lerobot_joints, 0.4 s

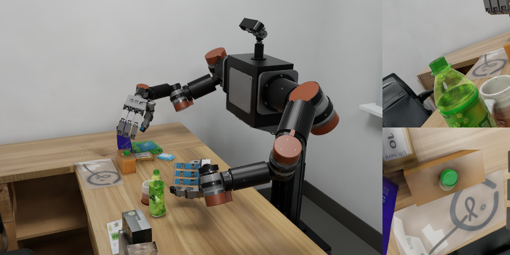R joints 155 -75 31 48 -48 41 -96, 545 -214 194, 18 -14 -97, -81 -58 -7, 74, tips -99 -54 142, -122 -144 145, -94 -160 142, -67 -176 139. L joints -141 -54 -38 54 -117 -93 16, 510 298 153, 91 -41 -1, -41 -91 1, 96, tips -103 50 143, -130 163 143, -100 178 142, -71 192 140. Camera 936 1681 914, -32 -88 -34, -94 34 0
{"right_j1.pos": 154.8, "right_j2.pos": -75.1, "right_j3.pos": 30.9, "right_j4.pos": 47.9, "right_j5.pos": -48.1, "right_j6.pos": 41.1, "right_j7.pos": -96.1, "right_grip.pos": 52, "right_thumb_x.pos": -99.4, "right_thumb_y.pos": -54.2, "right_thumb_z.pos": 142.5, "right_index_x.pos": -121.6, "right_index_y.pos": -143.7, "right_index_z.pos": 144.8, "right_middle_x.pos": -94.1, "right_middle_y.pos": -160.1, "right_middle_z.pos": 141.9, "right_ring_x.pos": -66.6, "right_ring_y.pos": -176.4, "right_ring_z.pos": 138.9, "left_j1.pos": -141.1, "left_j2.pos": -53.7, "left_j3.pos": -38.1, "left_j4.pos": 54.1, "left_j5.pos": -117.3, "left_j6.pos": -92.5, "left_j7.pos": 16.2, "left_grip.pos": 66, "left_thumb_x.pos": -103.2, "left_thumb_y.pos": 49.5, "left_thumb_z.pos": 143.2, "left_index_x.pos": -129.7, "left_index_y.pos": 163.3, "left_index_z.pos": 143.4, "left_middle_x.pos": -100.4, "left_middle_y.pos": 178.2, "left_middle_z.pos": 142.1, "left_ring_x.pos": -70.8, "left_ring_y.pos": 192.1, "left_ring_z.pos": 139.6}

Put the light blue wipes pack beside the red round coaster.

{"right_j1.pos": 154.8, "right_j2.pos": -75.1, "right_j3.pos": 30.9, "right_j4.pos": 47.8, "right_j5.pos": -48.1, "right_j6.pos": 41.1, "right_j7.pos": -96.1, "right_grip.pos": 54, "right_thumb_x.pos": -99.3, "right_thumb_y.pos": -54.4, "right_thumb_z.pos": 142.4, "right_index_x.pos": -121.2, "right_index_y.pos": -143.1, "right_index_z.pos": 144.8, "right_middle_x.pos": -93.8, "right_middle_y.pos": -159.6, "right_middle_z.pos": 141.8, "right_ring_x.pos": -66.3, "right_ring_y.pos": -175.9, "right_ring_z.pos": 138.8, "left_j1.pos": -139.4, "left_j2.pos": -47.5, "left_j3.pos": -38.1, "left_j4.pos": 64.4, "left_j5.pos": -120.1, "left_j6.pos": -90.9, "left_j7.pos": 12.2, "left_grip.pos": 69, "left_thumb_x.pos": -103.4, "left_thumb_y.pos": 49.9, "left_thumb_z.pos": 143.1, "left_index_x.pos": -129.5, "left_index_y.pos": 162.9, "left_index_z.pos": 143.4, "left_middle_x.pos": -100.1, "left_middle_y.pos": 177.8, "left_middle_z.pos": 142.1, "left_ring_x.pos": -70.5, "left_ring_y.pos": 191.5, "left_ring_z.pos": 139.7}
